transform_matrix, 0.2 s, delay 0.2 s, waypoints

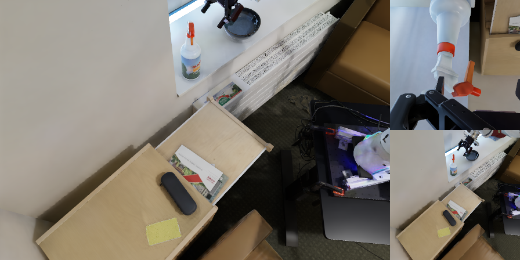R 676 -357 362, 55 49 -67, -68 73 -2, 89. Camera 666 414 1050, 3 -43 -90, -100 -9 1
matrix: -0.486 -0.679 0.550 0.676 -0.467 0.734 0.493 -0.357 -0.739 -0.017 -0.674 0.362; gripper: 0.089

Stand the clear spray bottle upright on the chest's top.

matrix: -0.505 -0.605 0.615 0.684 -0.387 0.796 0.466 -0.386 -0.772 -0.003 -0.636 0.332; gripper: 0.090
